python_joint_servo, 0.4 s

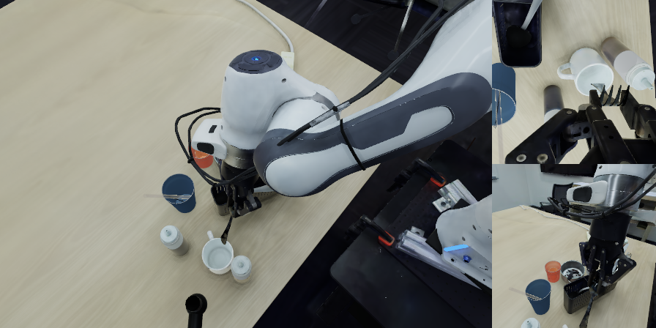R joints 18 10 22 -121 18 134 -48, 415 415 242, -12 27 -96, -95 24 19, 27. Camera 237 549 894, 33 -30 -90, -69 -73 -1
arm.servo_j([0.313, 0.182, 0.392, -2.116, 0.321, 2.342, -0.840])
arm.gripper.move(0.027)

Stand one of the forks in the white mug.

arm.servo_j([0.350, 0.271, 0.384, -2.019, 0.254, 2.293, -0.748])
arm.gripper.move(0.001)
